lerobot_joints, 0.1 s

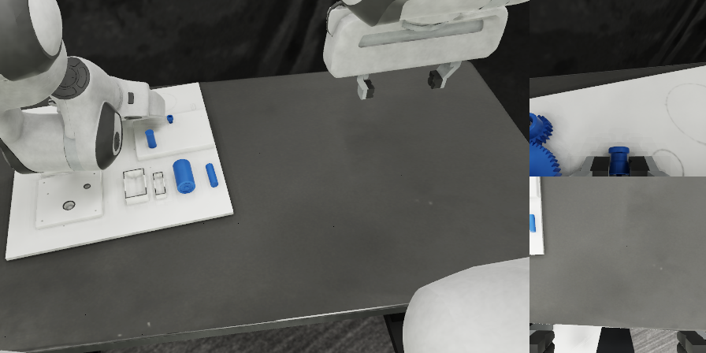R joints 0 -38 1 -158 0 120 45, 334 -242 320, 1 -2 -100, 2 -100 2, 78. L joints -3 53 -3 -108 5 199 46, 697 173 23, 61 -10 -79, -16 -99 0, 12. Camera -122 5 700, 66 -11 -75, -17 -99 0
{"right_j1.pos": 0.4, "right_j2.pos": -38.3, "right_j3.pos": 1.0, "right_j4.pos": -157.9, "right_j5.pos": -0.4, "right_j6.pos": 120.3, "right_j7.pos": 45.3, "right_grip.pos": 100, "left_j1.pos": -3.1, "left_j2.pos": 53.2, "left_j3.pos": -2.5, "left_j4.pos": -108.1, "left_j5.pos": 4.5, "left_j6.pos": 199.4, "left_j7.pos": 45.8, "left_grip.pos": 15}

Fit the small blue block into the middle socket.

{"right_j1.pos": 0.4, "right_j2.pos": -38.3, "right_j3.pos": 1.0, "right_j4.pos": -157.9, "right_j5.pos": -0.4, "right_j6.pos": 120.3, "right_j7.pos": 45.3, "right_grip.pos": 100, "left_j1.pos": -3.3, "left_j2.pos": 53.0, "left_j3.pos": -2.4, "left_j4.pos": -108.4, "left_j5.pos": 4.4, "left_j6.pos": 199.7, "left_j7.pos": 45.8, "left_grip.pos": 10}
